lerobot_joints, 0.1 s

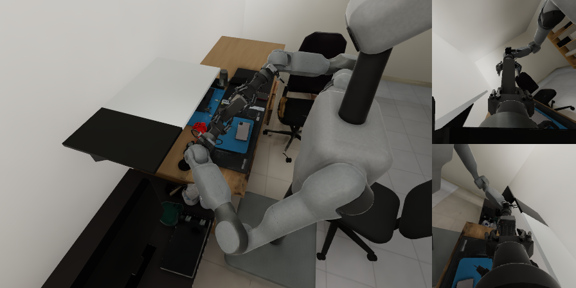R joints 59 -17 -86 123 38 5 -53, 393 -189 341, 43 78 -45, 80 -10 59, 76. L joints 14 -66 29 -82 -31 -30 49, 421 -184 300, -21 -97 12, -82 10 -57, 50. Camera 229 561 963, 22 -61 -76, -94 -33 0
{"right_j1.pos": 59.1, "right_j2.pos": -17.1, "right_j3.pos": -86.2, "right_j4.pos": 123.5, "right_j5.pos": 38.2, "right_j6.pos": 4.7, "right_j7.pos": -53.5, "right_grip.pos": 85, "left_j1.pos": 14.3, "left_j2.pos": -65.8, "left_j3.pos": 29.2, "left_j4.pos": -81.8, "left_j5.pos": -30.5, "left_j6.pos": -30.1, "left_j7.pos": 48.7, "left_grip.pos": 55}

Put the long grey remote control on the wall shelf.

{"right_j1.pos": 59.0, "right_j2.pos": -17.0, "right_j3.pos": -86.3, "right_j4.pos": 123.5, "right_j5.pos": 38.2, "right_j6.pos": 4.7, "right_j7.pos": -53.4, "right_grip.pos": 80, "left_j1.pos": 14.3, "left_j2.pos": -65.8, "left_j3.pos": 29.2, "left_j4.pos": -81.8, "left_j5.pos": -30.5, "left_j6.pos": -30.1, "left_j7.pos": 48.7, "left_grip.pos": 7}
